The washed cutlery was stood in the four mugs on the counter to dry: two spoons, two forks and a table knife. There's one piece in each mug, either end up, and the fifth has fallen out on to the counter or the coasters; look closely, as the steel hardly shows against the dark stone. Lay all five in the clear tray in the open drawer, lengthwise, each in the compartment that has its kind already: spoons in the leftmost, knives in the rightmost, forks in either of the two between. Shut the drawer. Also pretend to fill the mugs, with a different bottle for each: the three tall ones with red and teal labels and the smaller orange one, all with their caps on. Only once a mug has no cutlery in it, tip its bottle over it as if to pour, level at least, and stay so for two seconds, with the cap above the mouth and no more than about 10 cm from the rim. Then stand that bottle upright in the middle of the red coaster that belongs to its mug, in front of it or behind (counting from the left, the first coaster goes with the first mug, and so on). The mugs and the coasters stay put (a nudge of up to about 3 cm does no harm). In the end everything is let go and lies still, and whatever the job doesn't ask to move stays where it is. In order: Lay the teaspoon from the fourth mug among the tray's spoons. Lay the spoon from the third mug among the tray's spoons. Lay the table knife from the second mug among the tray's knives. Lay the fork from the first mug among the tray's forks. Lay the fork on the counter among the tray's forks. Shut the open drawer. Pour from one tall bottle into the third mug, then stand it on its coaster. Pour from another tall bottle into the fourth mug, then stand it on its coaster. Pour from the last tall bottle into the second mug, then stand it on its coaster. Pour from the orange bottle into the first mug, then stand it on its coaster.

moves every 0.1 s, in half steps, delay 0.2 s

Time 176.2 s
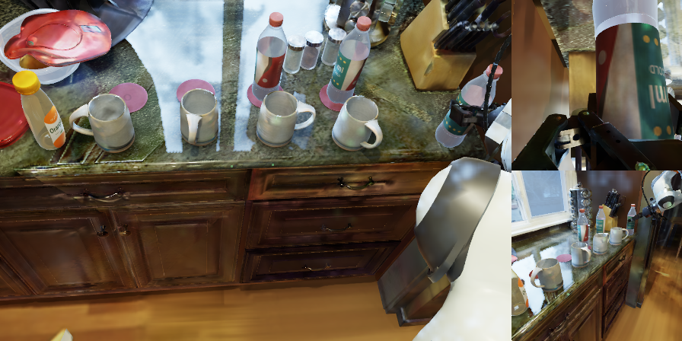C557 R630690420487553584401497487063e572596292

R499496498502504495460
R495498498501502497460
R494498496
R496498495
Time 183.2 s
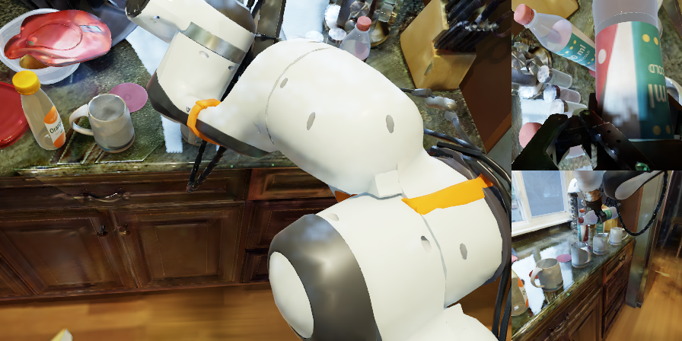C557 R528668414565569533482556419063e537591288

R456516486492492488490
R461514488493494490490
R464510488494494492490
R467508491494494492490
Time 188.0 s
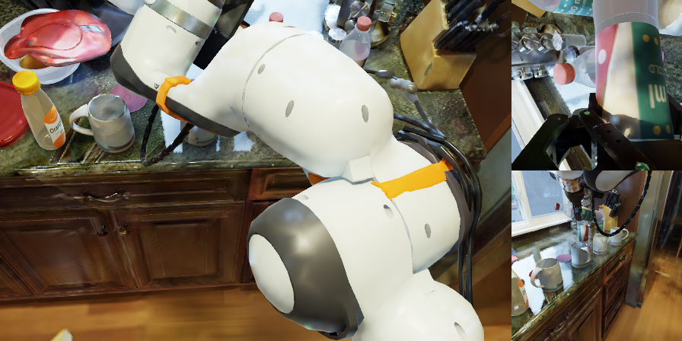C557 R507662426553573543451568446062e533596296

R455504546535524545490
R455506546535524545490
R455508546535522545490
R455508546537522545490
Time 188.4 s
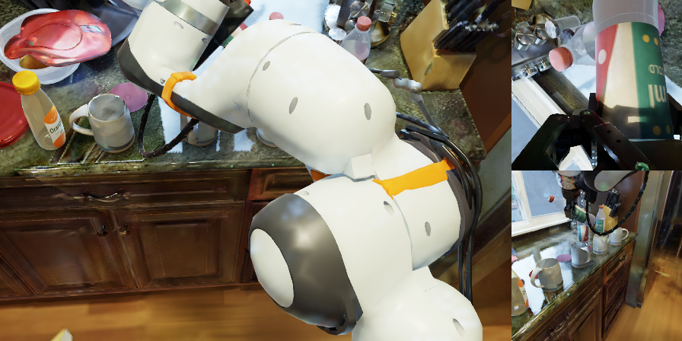C557 R501661433544574552431564467062e533597297

R456512543537522545490
R458514542538522542490
R457524536538522542490
R459530530538522542490
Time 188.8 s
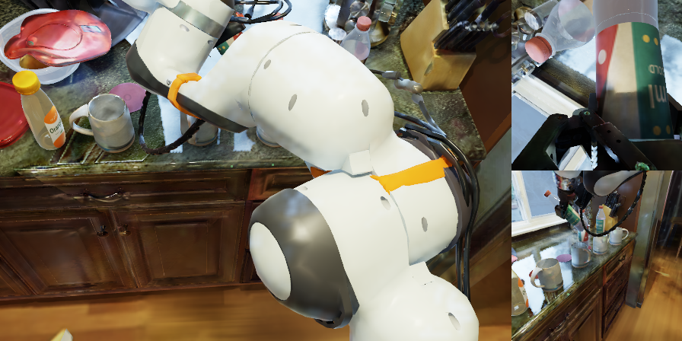C557 R496661440535572560416553486062e533598298

R458540520536522543490
R460546510535522541490
R465552501535522541490
R468556493536520543490
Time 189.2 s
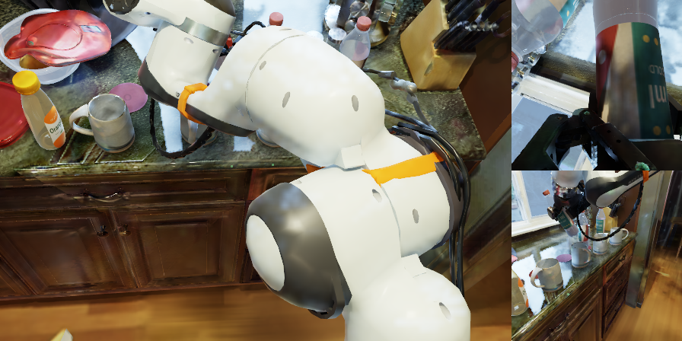C557 R492664445530567568408539503062e533600300

R473562484536520543490
R478566477534520544490
R483550477523512534490
R487548477515508526490
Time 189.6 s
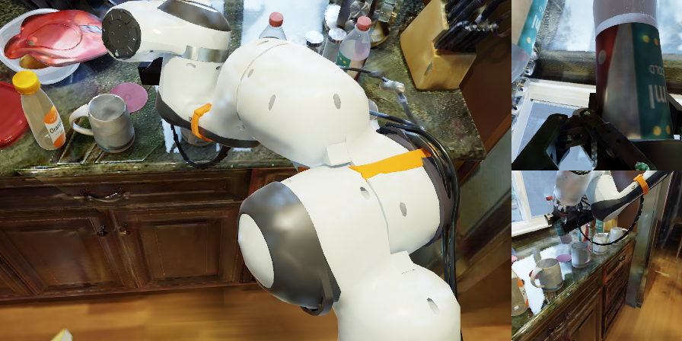C557 R488672446528557577404518521062e531601301

R488542479509504520490
R489542481508502516490
R489540481505502515490
R488538484503500512490
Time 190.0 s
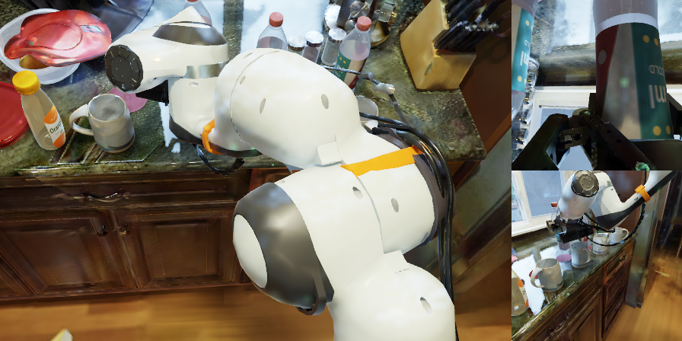C557 R488678445527552581404506528062e530602302

R489534485501498511490
R490532487500498509490
R490530487500498509490
R490530487499498507490
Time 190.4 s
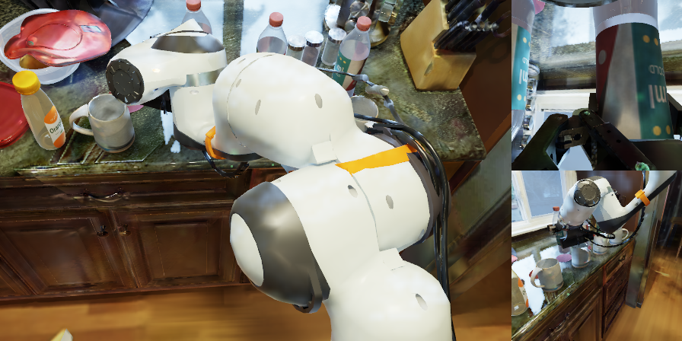C557 R488682444527551581404503529062e530602302

R488530488499496507490
R488524488499496507490
R488518488499496507490
R490514487500498509490
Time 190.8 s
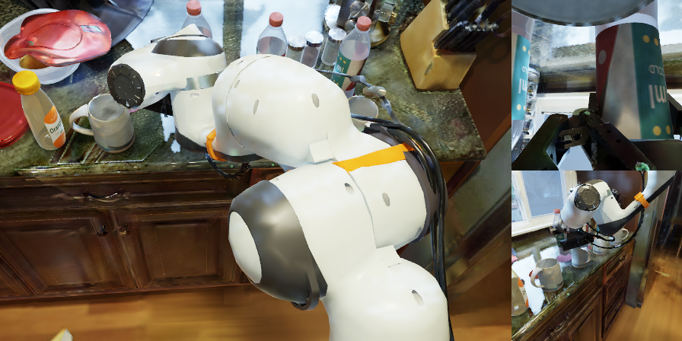C557 R488685444527552581404503529062e529603303

R488512488500498509490
R488512488500498509490
R488512488499496507490
R492510488500498504490
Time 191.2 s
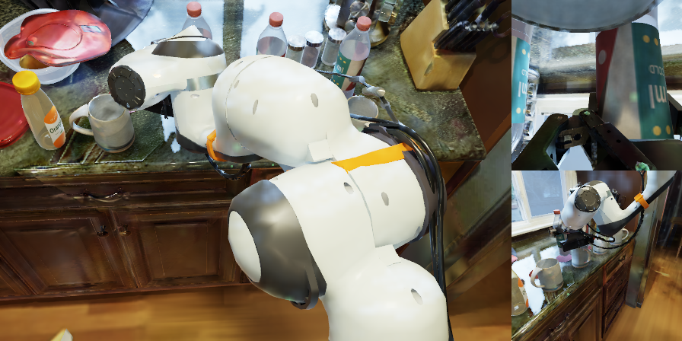C557 R488686444526552581404503529062e529603303

R495506489
R498502492
R500498496
R503496496
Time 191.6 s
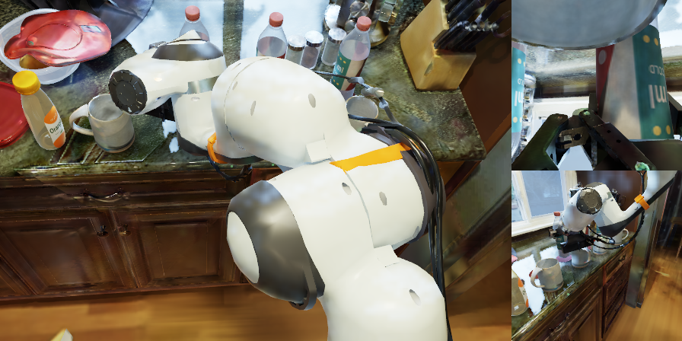C557 R486687443524552582404500528062e529603303

R504494498
R503494496
R501494497
R501496497
hold
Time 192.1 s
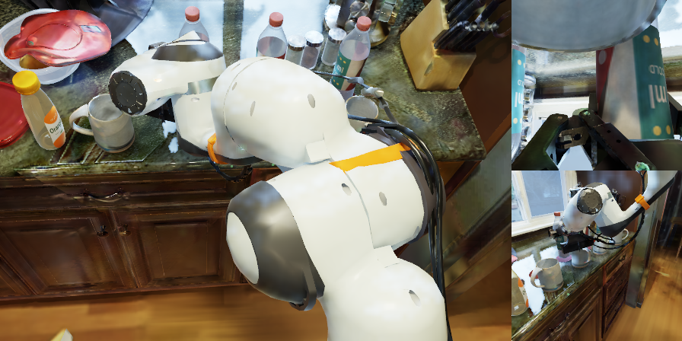C557 R486687443524552582404500528062e529603303

hold
hold
hold
hold
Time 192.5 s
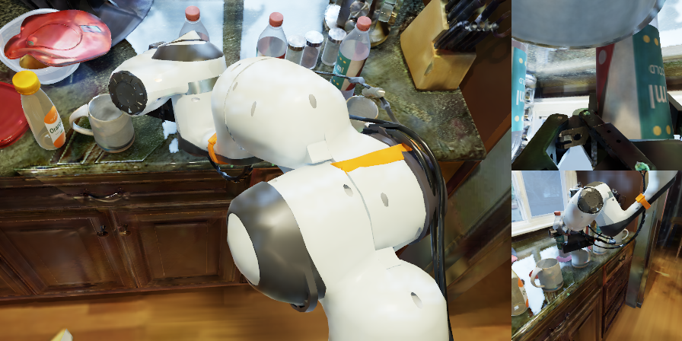C557 R486687443524552582404500528062e529603303

R500506500
R500510500
R500510500
R499508503
R499506503501500502526
R500504504501500502526
R499504503501500502526
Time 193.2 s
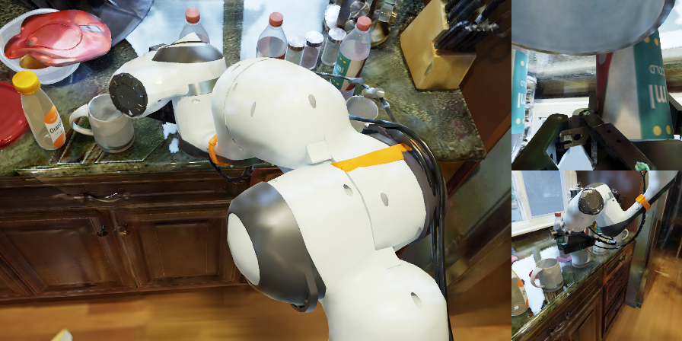C557 R487688442524552582404501528062e529603303

R499504503499500503518
R499506503499500503508
R499506503
R500506504
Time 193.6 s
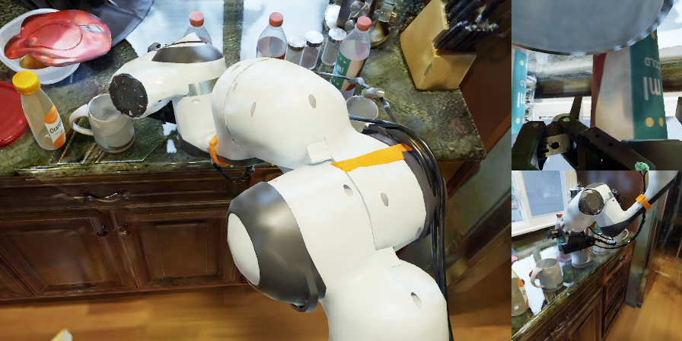C557 R487687442524552582404500528088e529603303

R502506504
R502506504
R499504503
R499504503
